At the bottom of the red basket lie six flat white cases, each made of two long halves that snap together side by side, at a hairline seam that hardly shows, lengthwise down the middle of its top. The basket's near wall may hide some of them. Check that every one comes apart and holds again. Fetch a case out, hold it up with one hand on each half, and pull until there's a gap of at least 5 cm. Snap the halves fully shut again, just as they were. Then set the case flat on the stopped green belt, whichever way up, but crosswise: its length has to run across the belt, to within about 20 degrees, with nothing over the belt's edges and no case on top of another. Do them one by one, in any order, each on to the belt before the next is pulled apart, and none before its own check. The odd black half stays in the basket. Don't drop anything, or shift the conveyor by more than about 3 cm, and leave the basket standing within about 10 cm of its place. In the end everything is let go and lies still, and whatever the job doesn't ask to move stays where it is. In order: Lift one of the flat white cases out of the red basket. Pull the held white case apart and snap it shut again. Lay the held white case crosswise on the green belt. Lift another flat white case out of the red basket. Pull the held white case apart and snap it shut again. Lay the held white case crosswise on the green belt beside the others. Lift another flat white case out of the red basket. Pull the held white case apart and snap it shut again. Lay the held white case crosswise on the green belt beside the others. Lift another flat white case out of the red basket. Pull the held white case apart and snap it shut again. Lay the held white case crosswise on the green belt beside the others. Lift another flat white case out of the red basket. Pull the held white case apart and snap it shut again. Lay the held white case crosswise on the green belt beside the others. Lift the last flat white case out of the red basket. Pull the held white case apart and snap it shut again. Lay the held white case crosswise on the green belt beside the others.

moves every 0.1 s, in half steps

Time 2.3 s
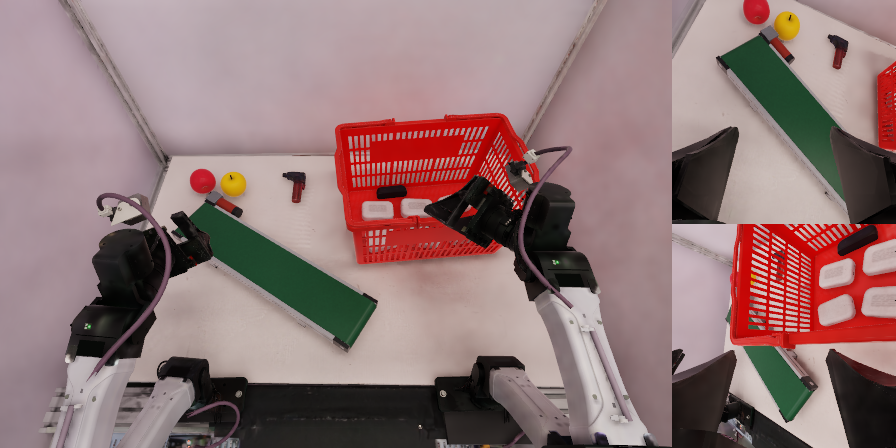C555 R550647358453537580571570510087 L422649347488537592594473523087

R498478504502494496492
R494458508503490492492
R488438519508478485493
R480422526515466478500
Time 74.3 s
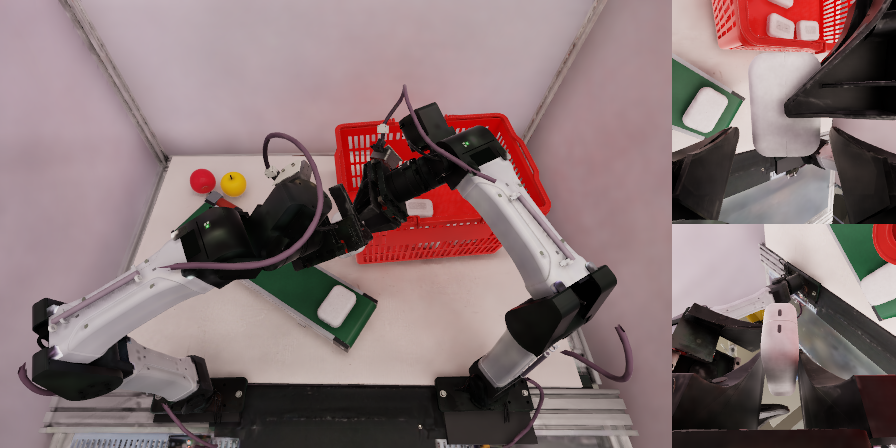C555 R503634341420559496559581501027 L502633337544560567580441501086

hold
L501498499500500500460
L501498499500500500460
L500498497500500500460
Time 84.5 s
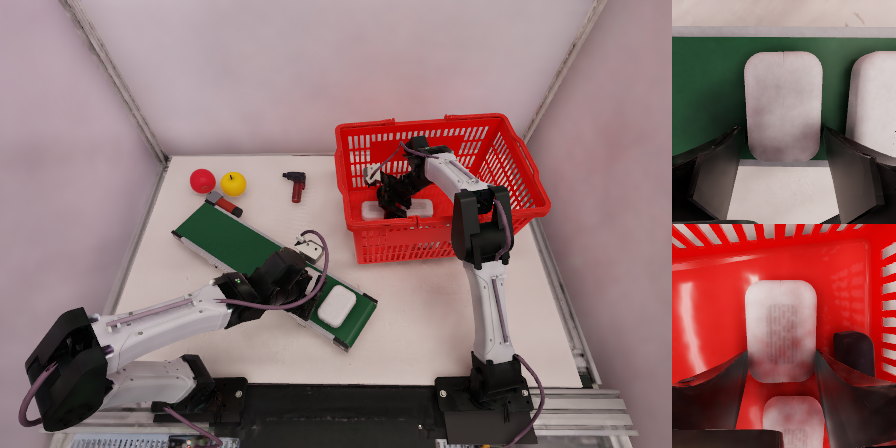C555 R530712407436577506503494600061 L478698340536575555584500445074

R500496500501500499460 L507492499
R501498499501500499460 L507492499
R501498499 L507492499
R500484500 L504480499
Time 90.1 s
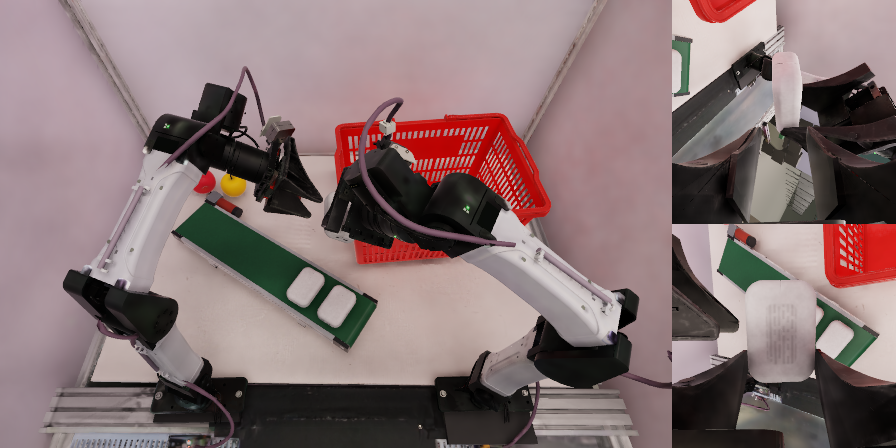C555 R500630341462566564587550500060 L490624349587549501549413500041

R494502503
R494502503
R496504501
R497506500
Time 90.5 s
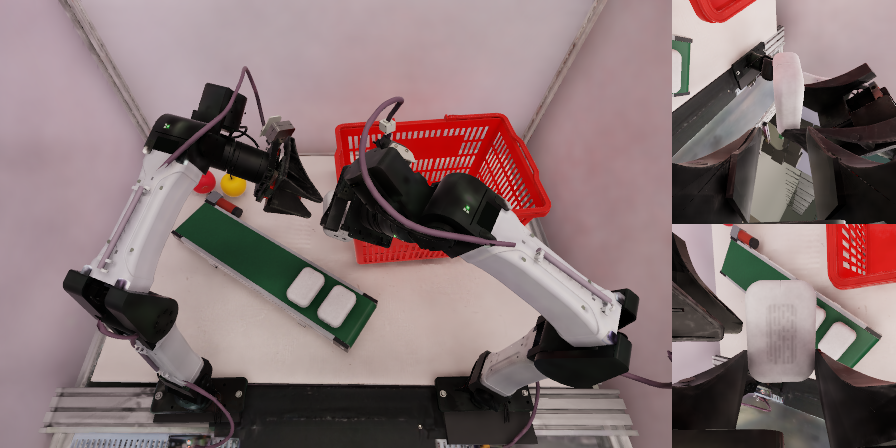C555 R500629341461566565586551500060 L490624349587549501549413499041

R497506500
R497506500
R499506499
R499506499
R499506499 L514506498498500504500
R499506499 L529512493498500507500
R499506499 L541520492498500510500
R499506499 L548526497497498508500
R499506499 L544530507498496507500
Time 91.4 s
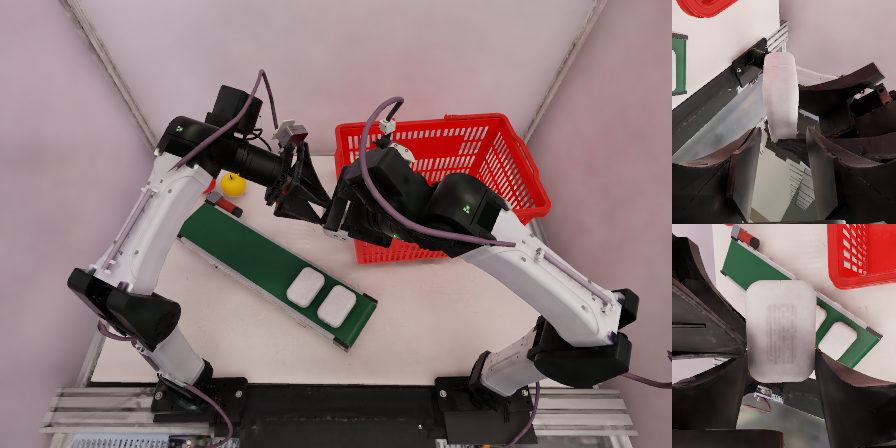C555 R500629341461566565586551500060 L495625347586552499551414498041

R499506499 L539534513497492506500
R500506500 L528530516496492504500
R500506500 L518522514496492504500
R500504500 L508512512497494503500
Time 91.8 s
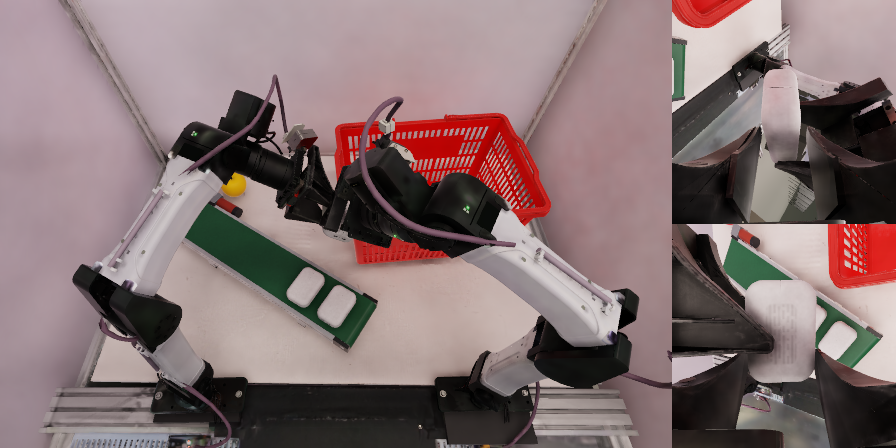C555 R500629341461566564586551501060 L499628347585553499553415499041

R500504500 L505512509
R500504500 L505512506
L505512506
L505512506499498501460
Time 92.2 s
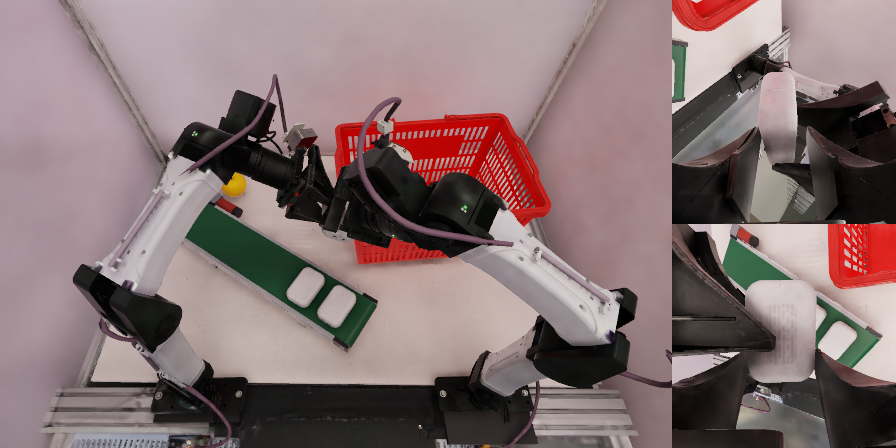C555 R499630341461566564586550501060 L499628348584553501553416499035

L503510503499498501460
L501506501499500501472
L503502500500500500473
L500502500500500500473
L500502500500500500473
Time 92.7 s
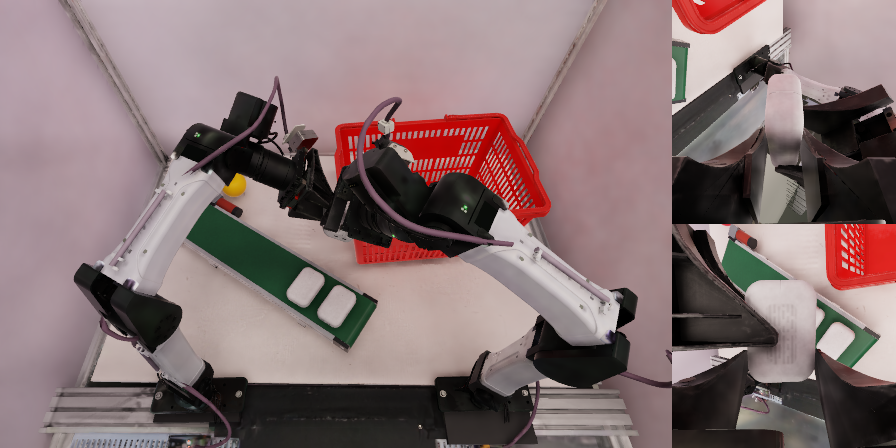C555 R500630341462566565587550500060 L499629348584554500554416500027

R499500499499500501528
R497500497499498501528
R496500498499498501527
R500500500 L500496500
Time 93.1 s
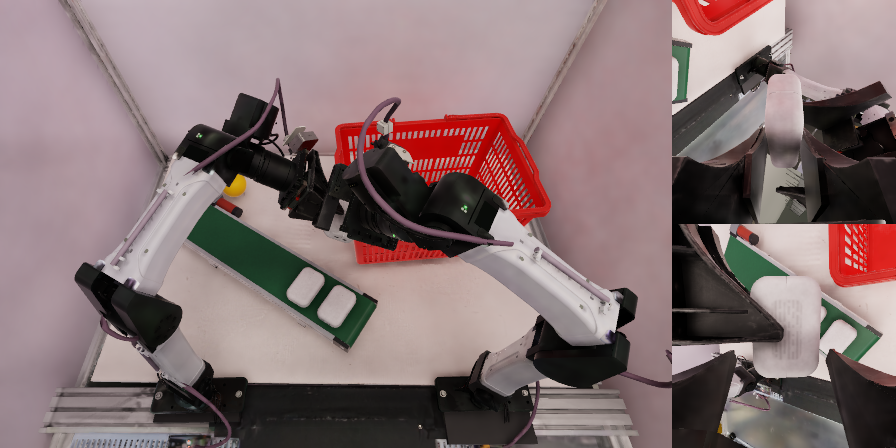C555 R499630341461567563586550501086 L499630348584554501554416501027

L500494497
R503500503 L500492497
R503500503 L500494497
R509492498 L475480499501500489490
R513484491499498499500 L446466500503500479490
R516480485499496499500 L432458496503502473490
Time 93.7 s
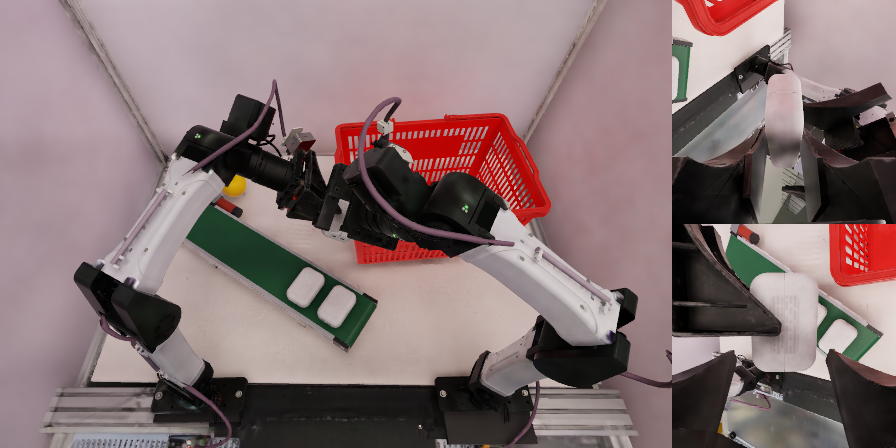C555 R499630341460567563586551501086 L498631349584554500554416503027

R525470480497486508500 L445458487507502469490
R531470478492478518500 L476462470512508465490
R534474478489470529500 L499472460510512467490
R534472481489468539500 L510474467507510466490
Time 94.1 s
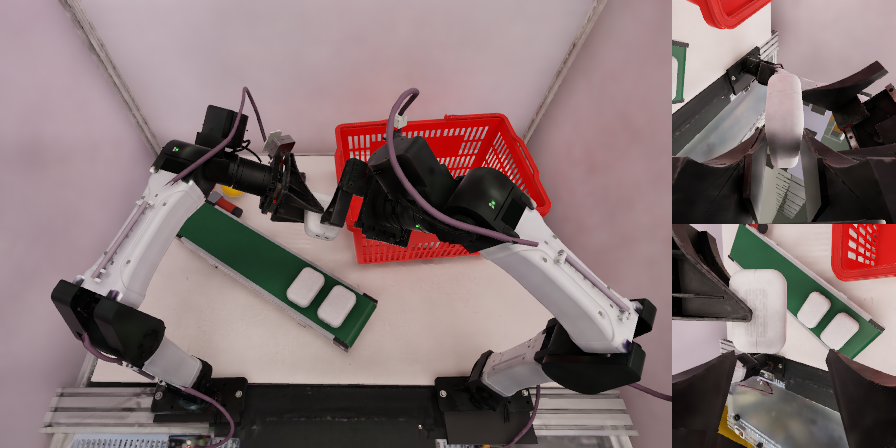C555 R504627339451566557582557505086 L491630349590543503543410504027

R517476480489464548500 L511472477509508468490
R498480480489460550500 L511472479507508469490
R488486484490458552500 L510470478509508471490
R484486485490458555500 L510468478510508472490
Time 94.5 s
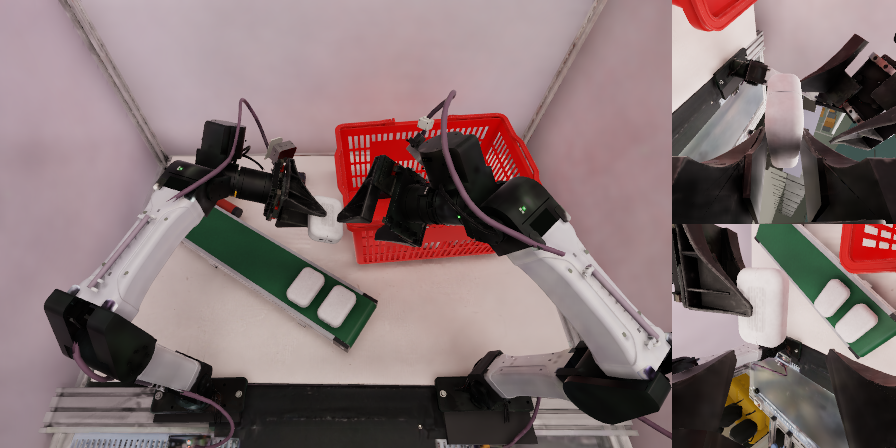C555 R508628339432558546568573508086 L493632348594534503534406504027

R482486484491458556500 L508470476508506474490
R482480484493458558500 L507470475508506474490
R482478484493458558500 L505472476508506474490
R482478484491460559500 L505472476510506475490
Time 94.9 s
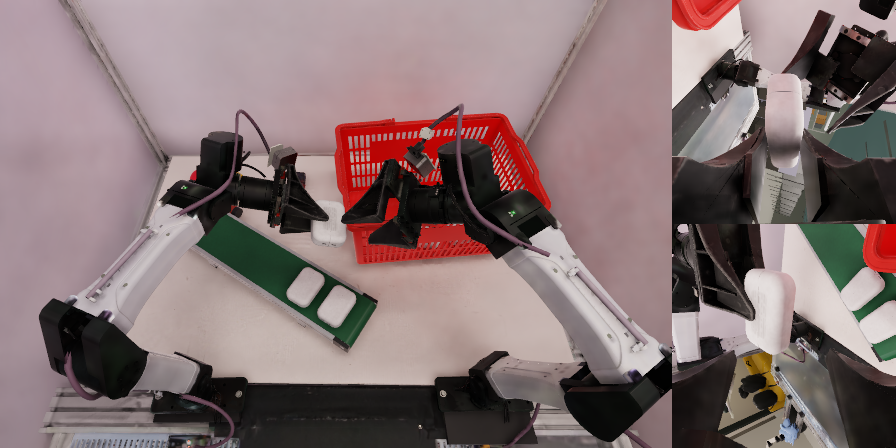C555 R507631340415543531548587510086 L494632346597525503525403504027

R482480484490460560500 L507472478510506475490
R482480484487462560500 L507474478510506475490
R482474484488462559500 L507476478508506474490
R484472485490464558500 L507476478508506474490
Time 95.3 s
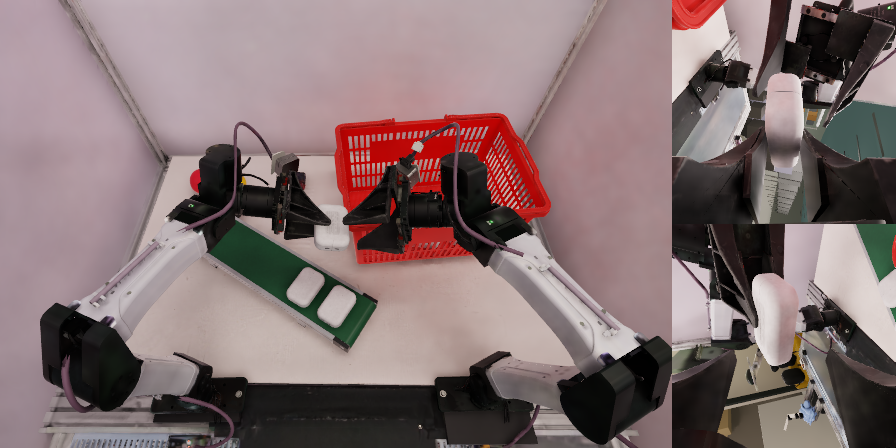C555 R504634340404523516524597506086 L495634345599516503516401504027

R489468485493472544500 L504472480511506479490
R491476490494476535485 L502468482512504481490
R489476491494480527485 L501468480512504481490
R490486492492482524489 L501478480510502481490
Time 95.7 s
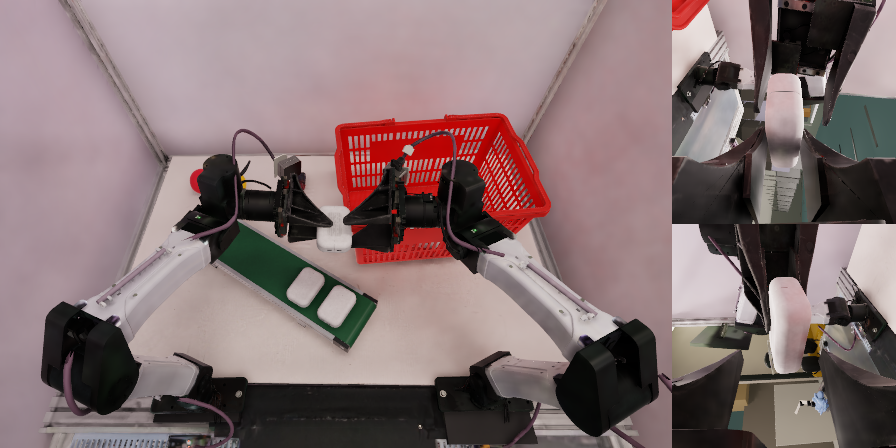C555 R502632340400507506507600505072 L497633344600509502509400503027

R492494494491486517500 L500480482508502485490
R492496491491490511482 L501478483509502483490
R489494488493490507482 L502476485511500482490
R488496487494492503487 L502482485509500483490
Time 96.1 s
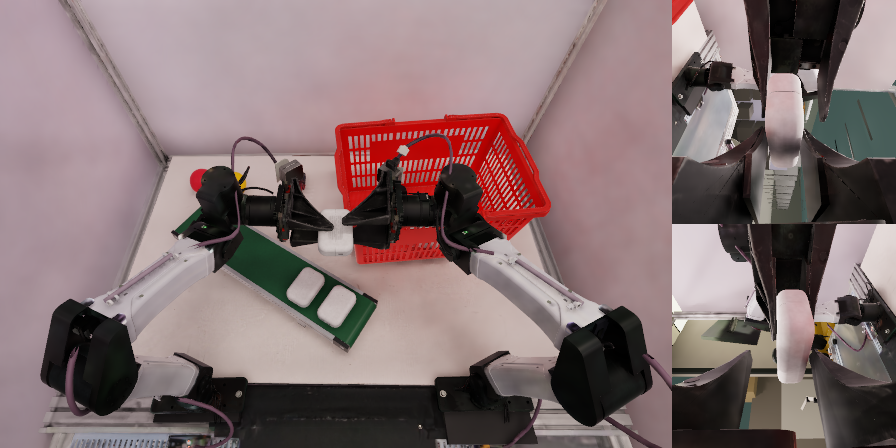C555 R501631340400501503501600504055 L497634342600503501503400502027

R491504490492492500500 L501482489508500488490
R495506494492496500500 L499480496508498490490
R499502496493496498500 L497482497507498493490
R499502496494496500500 L499490499504498496490
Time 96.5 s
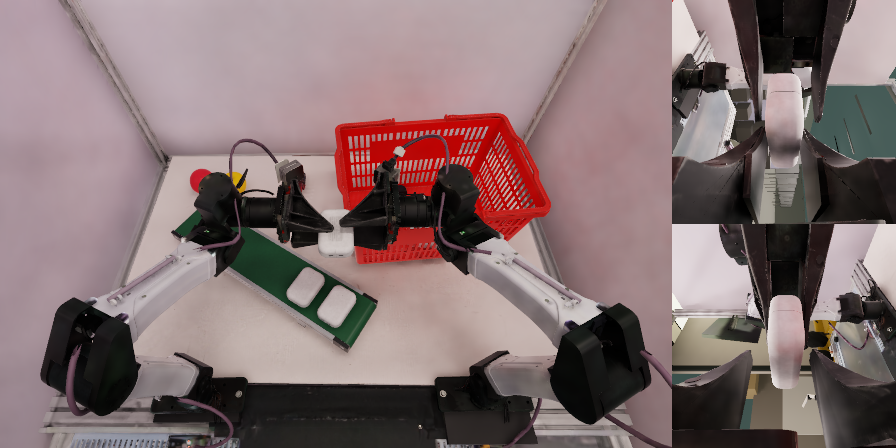C555 R500631339400501501501600503055 L497632341600499500499400500027

R499502496494496500500 L499494499
R499502496494496500500 L499496499
R499502496494498500500 L499496499
hold
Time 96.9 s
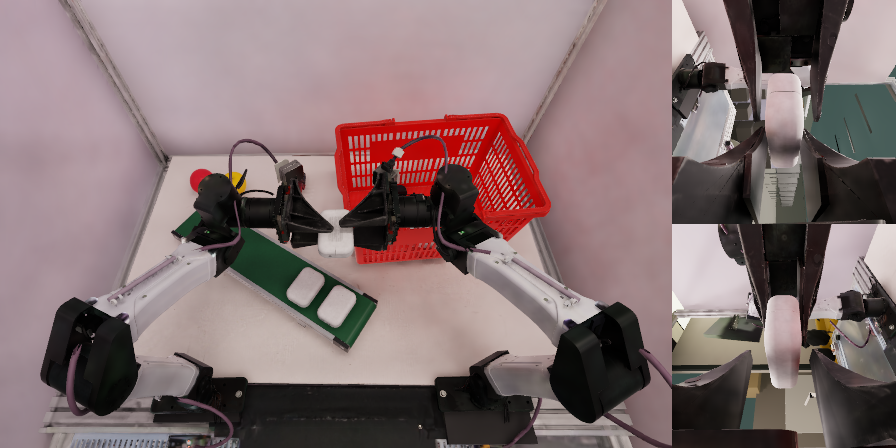C555 R500632339400501500501600501055 L497632341600498500498400500027

L500496500
L500496500
hold
hold
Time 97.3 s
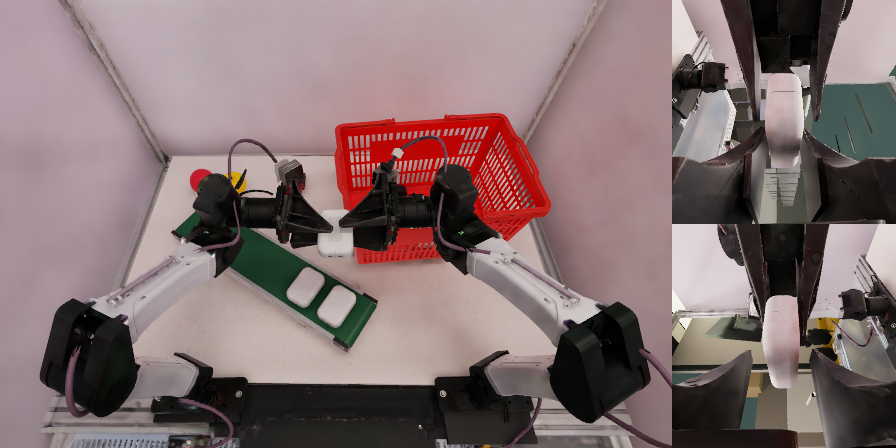C555 R500632339400501500501600500055 L497631340600498500498400499027

hold
hold
hold
hold
hold
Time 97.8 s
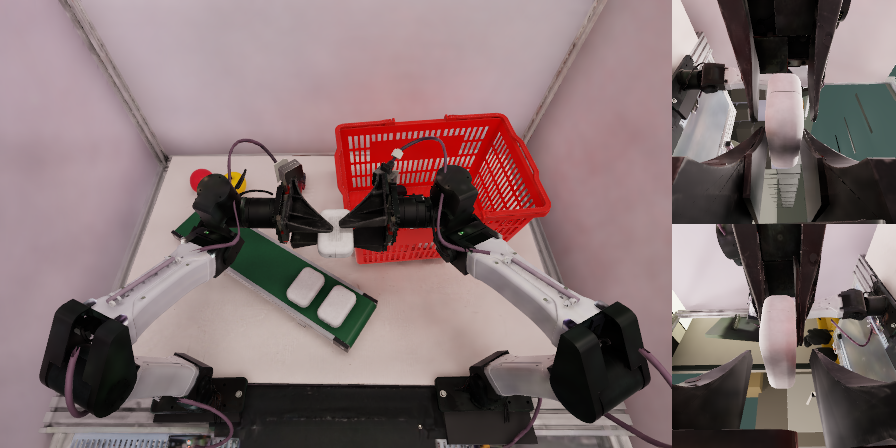C555 R500632339400501500501600500055 L497631341600498500498400499027

hold
hold
hold
R500500500500500500460
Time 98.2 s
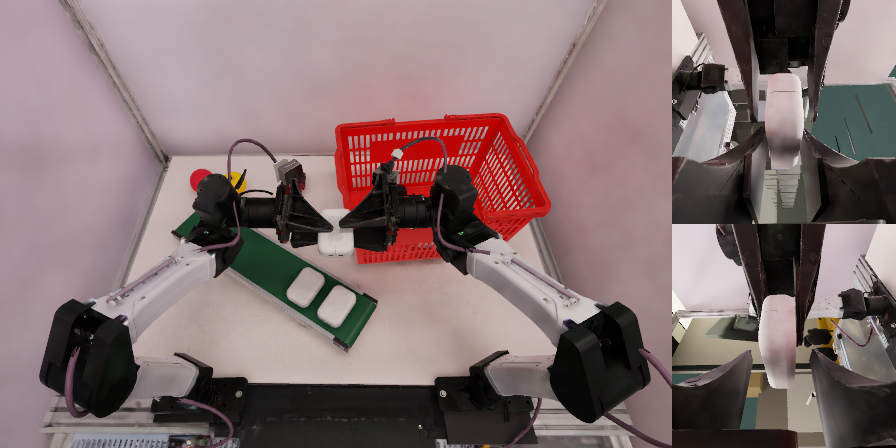C555 R500632339400501500501600500049 L497631341600498500498400499027

R500500500500500500460
R500500500500500500460
R500500500500500500474
R500500500500500500474
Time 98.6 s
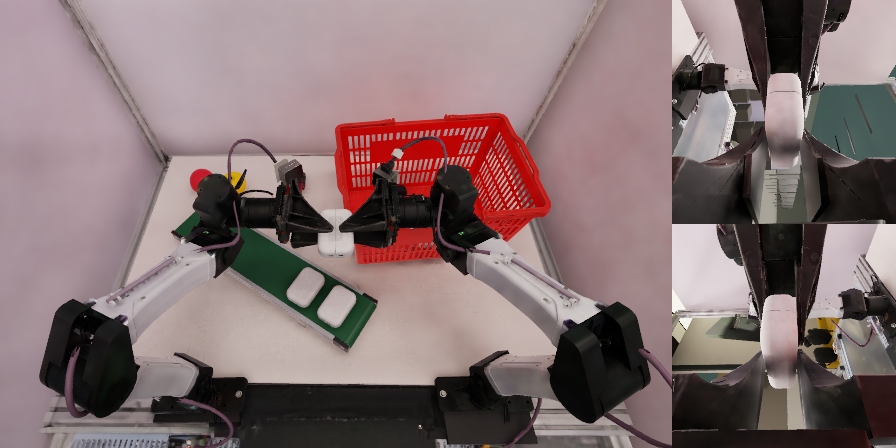C555 R500632339400501500501600500028 L497631341600498500498400499027

R500500500500500500474
R511500501501502499490 L487500501
R523500501503506497490 L477500502
R535500500503506497490 L463502501
R547500498 L453502499
R557498497 L442500501
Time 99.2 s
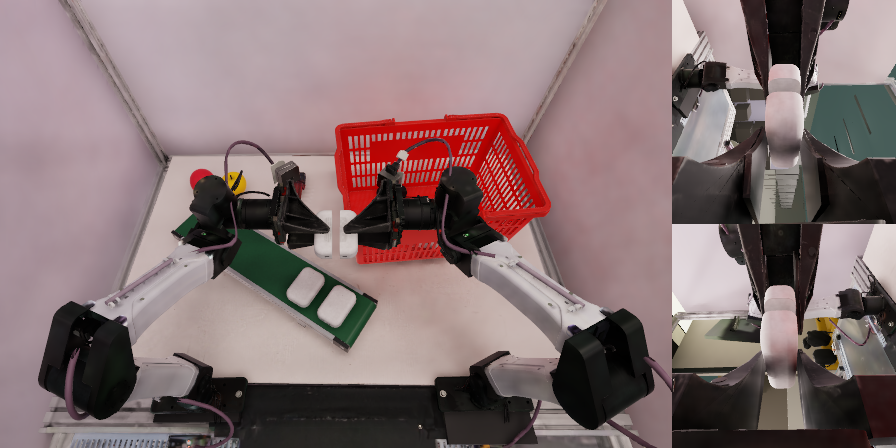C555 R503632339400502503502600500028 L494632341600498502498400500027

R558496499 L439498498
R541498492 L457500488501508501490
R534502493 L465504485500508503490
R522504494 L477504489499508501490
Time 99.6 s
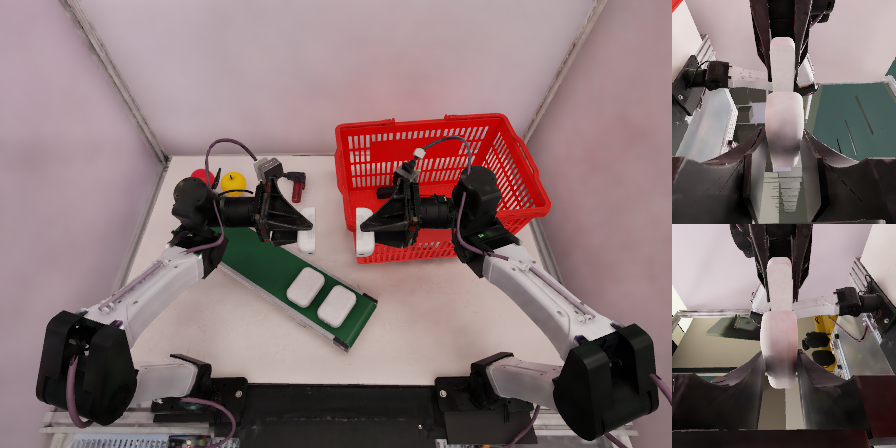C555 R509632339400502503502600501028 L488631342600497502497400498027

R516502494 L483506491497506503490
R503500494 L496508493497506503490
R496500498 L503508494497504503490
R484500501 L514506495
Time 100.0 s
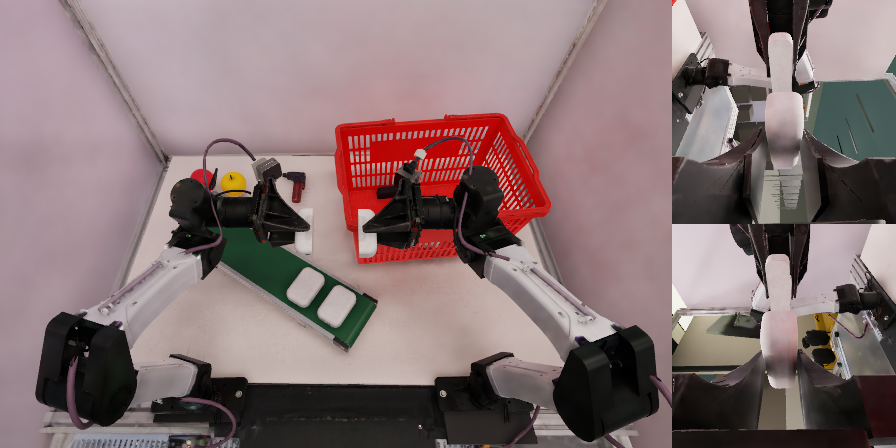C555 R510632338400502502502600501028 L488631341600497501497400497027

R477500502 L521506497
R477500502 L523506498
R480500510 L521502505
R482500516 L518500511
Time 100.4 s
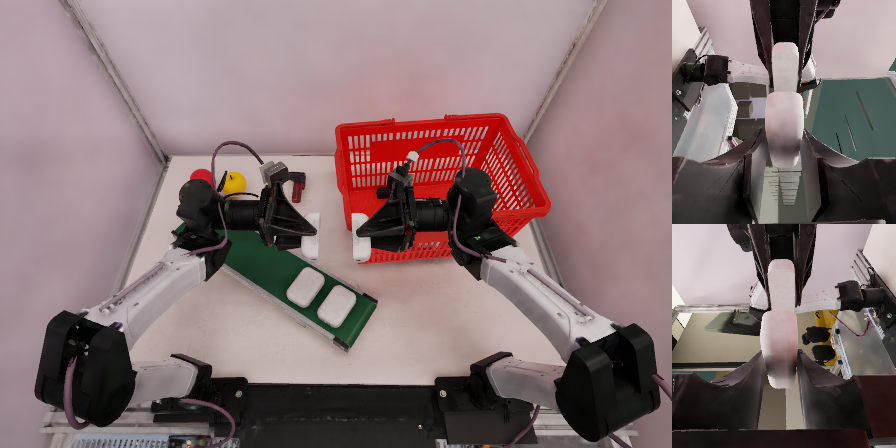C555 R507632336400502500502600500028 L491632339600498499498400498027

R478500517 L521498511
R481496515 L518496511
R481494515 L518496514
R482490516504504499490 L518496514
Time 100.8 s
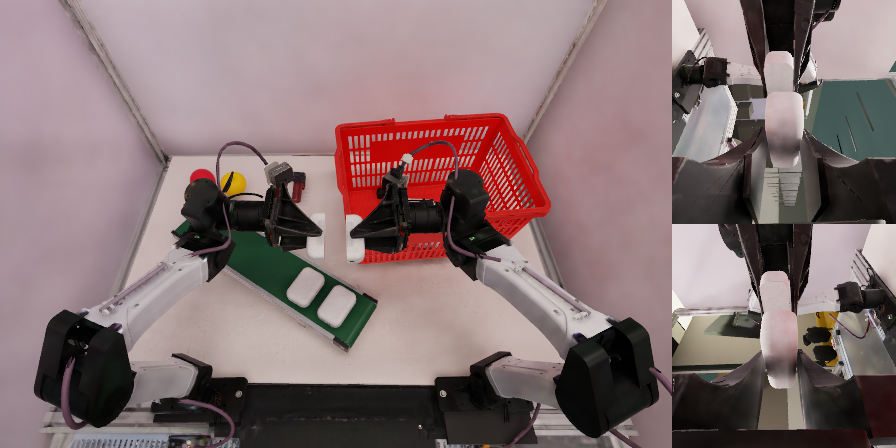C555 R504633336400503500503600499028 L493631339600498500498400498027

R485490516506504500490 L515498514
R489488515506504500490 L512500513
R495488515506504500490 L506502516
R496486514506504500490 L505502514
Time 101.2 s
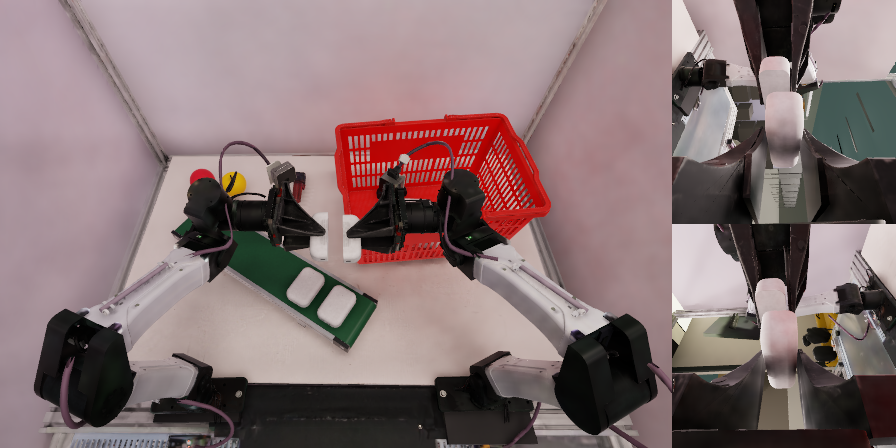C555 R503634337400503500503600499028 L494631339600498500498400498027

R496486514506504500490 L505500514
R496486514506504500490 L504500513
R497488511 L502500511
R498494507 L501502507
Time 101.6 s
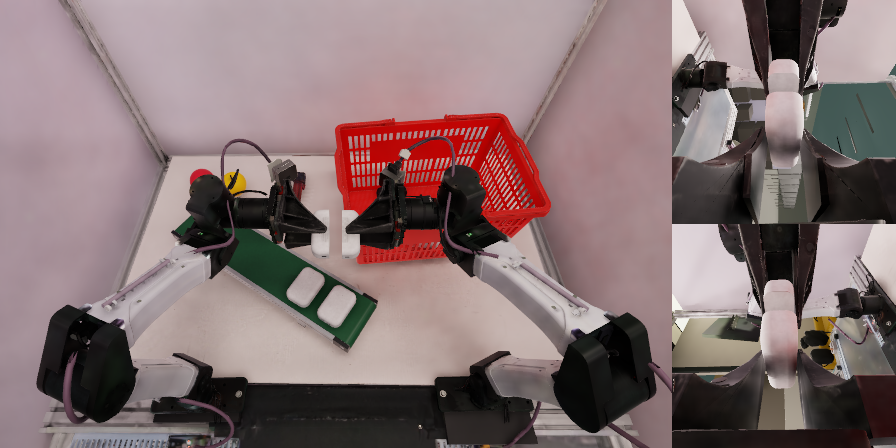C555 R502632338400503502503600501028 L495631340600498500498400498027

hold
hold
hold
hold
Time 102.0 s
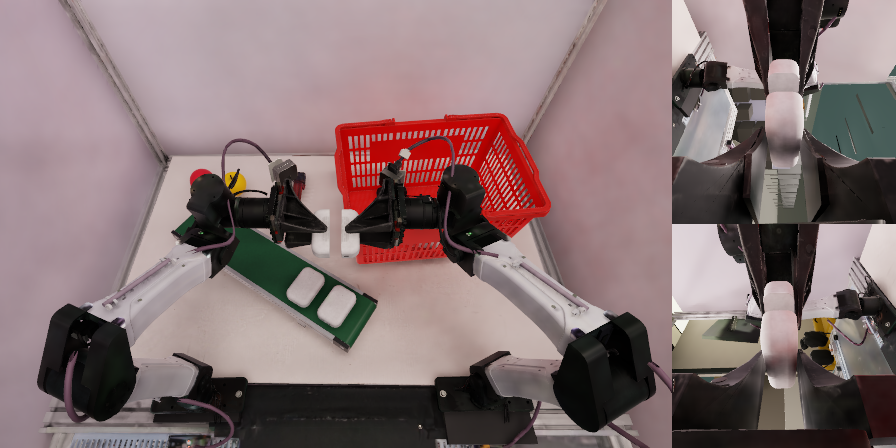C555 R502632338400503502503600501028 L495631341600499500499400499027

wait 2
R494498500 L507500499
R489498499 L513498499
R484498501 L516498499
R482500500 L518500500
R482500500 L520502498
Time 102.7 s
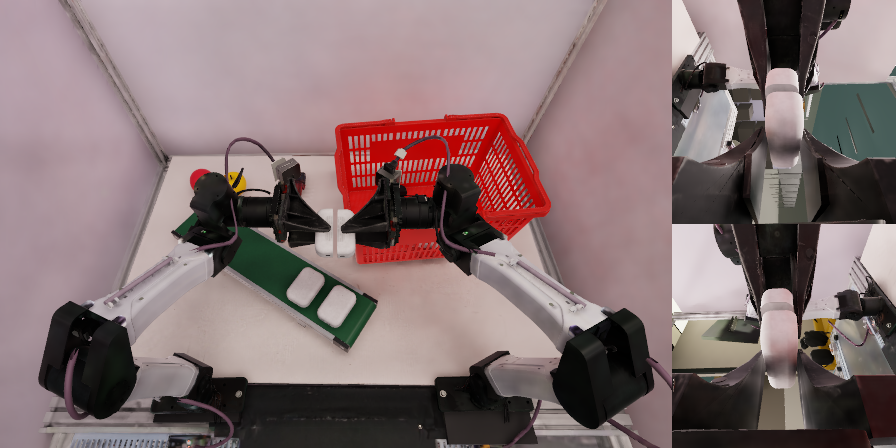C555 R500632338400503502503600501028 L496631341600498500498400498027

R482498500 L521502500
R477500502 L524498500
R472500501 L528498501
R472502501 L530500500
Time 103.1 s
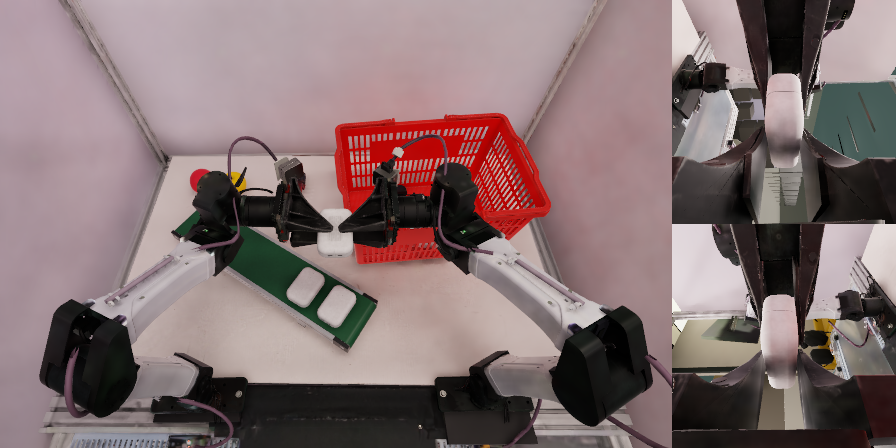C555 R499631338400503501503600501028 L497631340600499499499400498028

R473502503 L528502501
R480504502 L523504501
R486506502 L515504502
R491506502 L510506502
R497506500 L504506502
R499506501 L503506500
R499508501 L504506502
R497506500 L504506502
R497508500 L504506502
R497506500 L504506502
R499508501 L504506502
R499506501 L504506502
R499506501 L504506502
R499506501 L503506500
R499506501 L503506500
R499506501 L504506502
R497506500 L503506500
R499506501 L503504500
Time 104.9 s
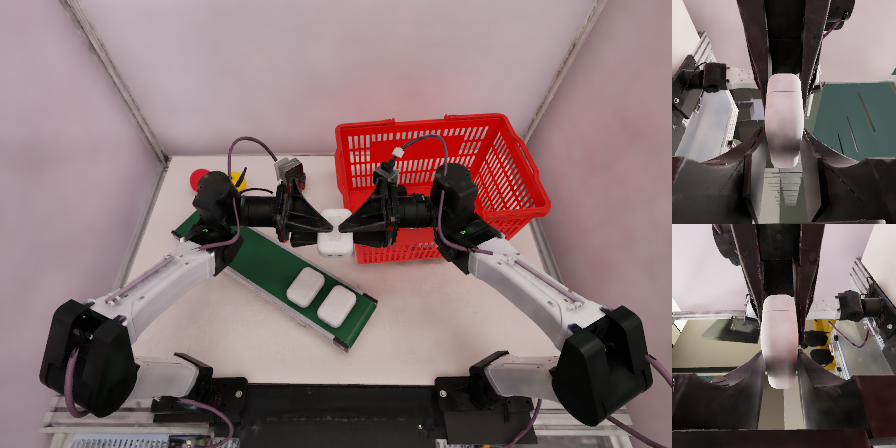C555 R499632338400503501503600501028 L497631341600499499499400498027

hold
hold
L503498500
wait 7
L503498500499498499527
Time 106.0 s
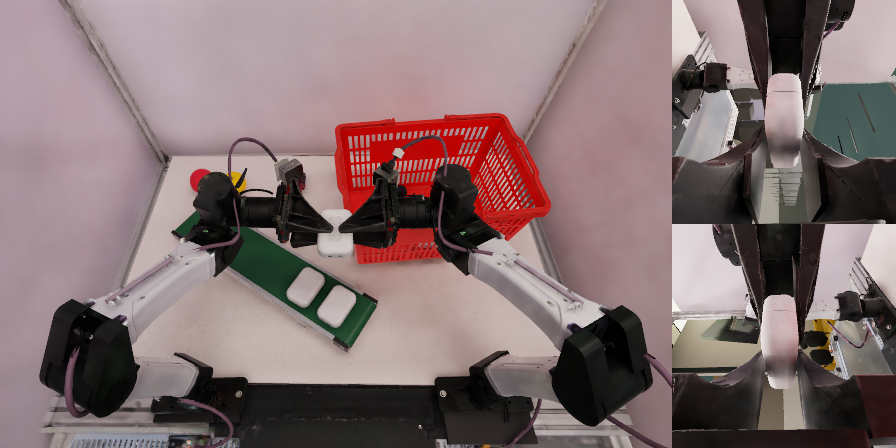C555 R499632338400503502503600502028 L497631341600499500499400498028

L503498500499498499527
L503498500499498499525
R503498497 L494500497
R504498496 L492500497
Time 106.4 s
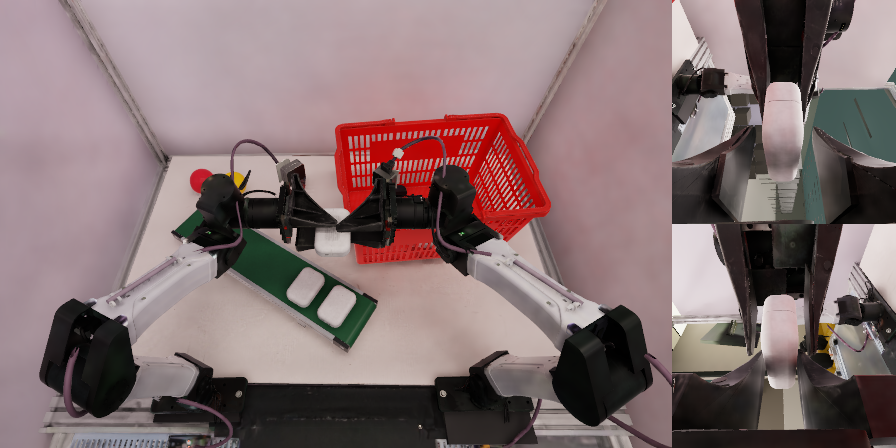C555 R498632339400503504503600502028 L499631341600498503498400500053

R506498495 L492500494503506500500
R504498496 L493500493503506500500
R504498496499496496490 L490502492501506499518
R506500495498496491490 L486502494503502497518
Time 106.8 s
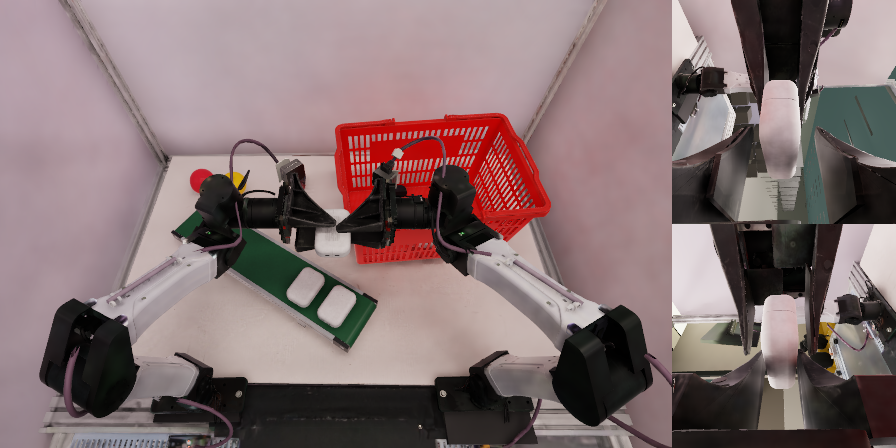C555 R499632339400503503503600501028 L499631341600497502497400499057

R509498498498496483490 L481500490507494505528
R510492502503496479490 L478492488512488511517
R511488503505496476490 L477482480519482521512
R510500502504496475490 L478478482521476529500
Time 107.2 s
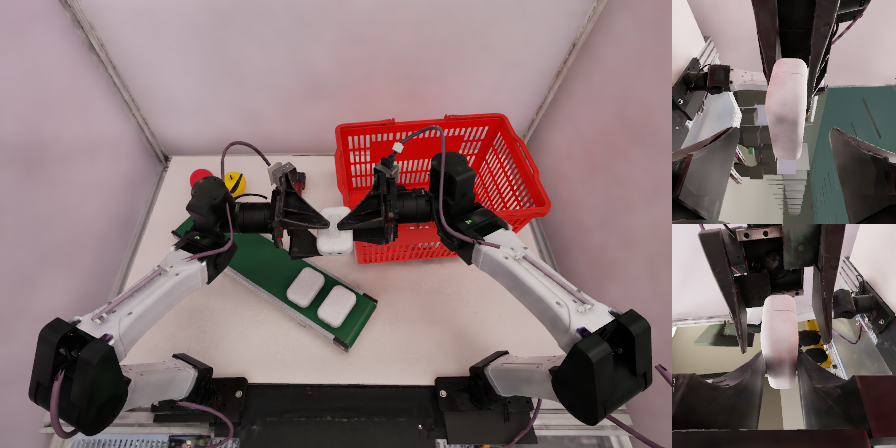C555 R499631339401511502511599501028 L496631338600500504500400496086

R510514499498496474490 L485480489521470538500
R510518499497498473490 L488490492519468545500
R511514501498498474490 L490504492513466550500
R511508503501500477490 L492512488511466554500
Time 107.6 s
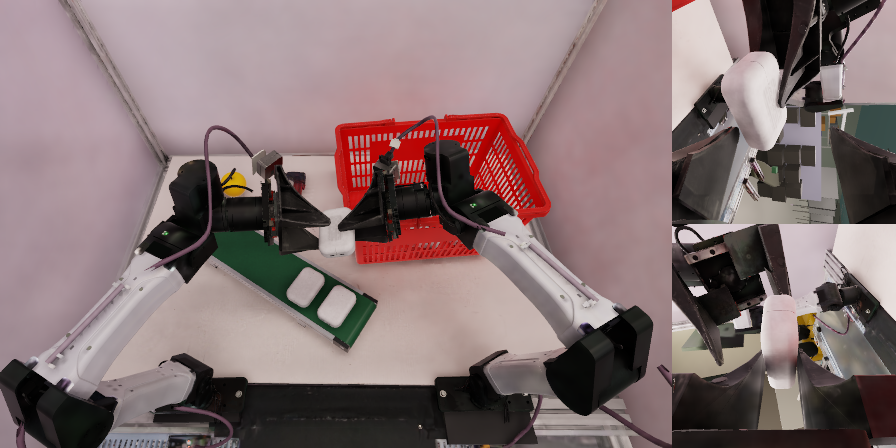C555 R500631339402522500522598500028 L494625337598513518516402485086

R511512503501500477490 L491510487511464554500
R511514503498500477490 L489508485514464555500
R510512505500500476490 L488506487514464555500
R510508505501500477490 L486504491516462553500
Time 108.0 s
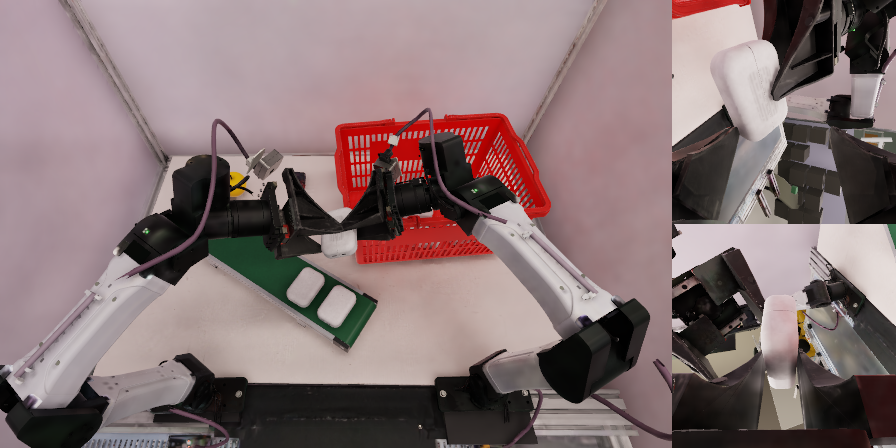C555 R501632339405532499532595500028 L496623333588534534541410483086

R511506503501498477490 L487510498514460555500
R511506501501498477490 L490520507513458556500
R511506498501498477490 L492530515513456556500
R512506495500498476490 L492532521513454556500
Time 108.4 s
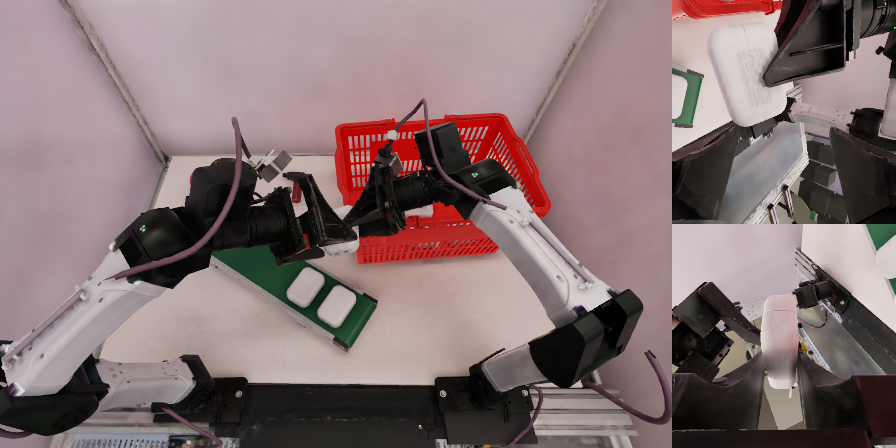C555 R502632340408540499540592500028 L498623330575547546559421485086

R512504495500496476490 L496536525513454550500
R510504496500496476490 L496532528512456543500
R509506495500496479490 L493530528510460534500
R509508489498496480490 L489522526507468523500
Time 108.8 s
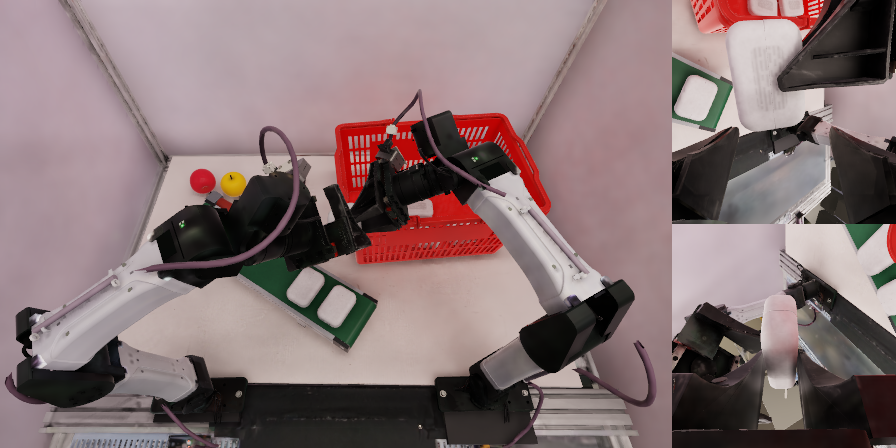C555 R503633342414550500550586499028 L502630332554560559577437493086

R508506488499494484490 L487510525508474512500
R506502489501494486490 L490504519507482505500
R505500490502494487490 L495504515506486503500
R502500490501494489490 L502508511506488503500
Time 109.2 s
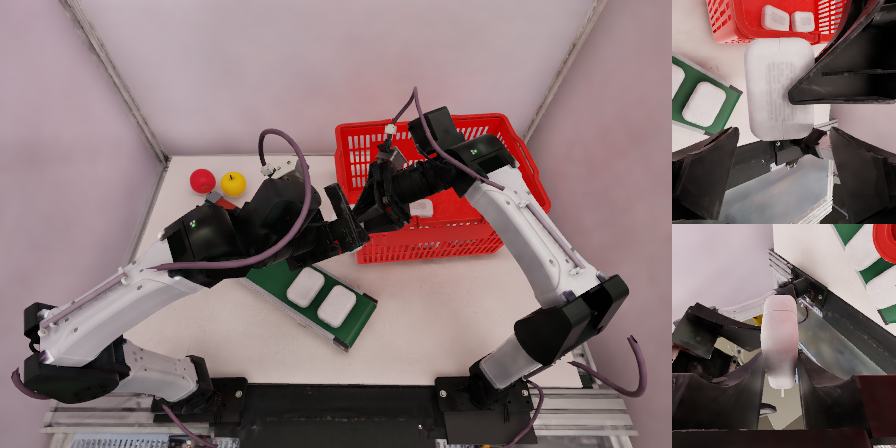C555 R504633341417556499556583499028 L501631335548560564579439498086

R502498490501494489490 L508512512504490504500
R502498490500496492490 L509512510503492503500
R502498490500496494490 L507510510503492503500
R502498490502496496490 L502506509504494502500
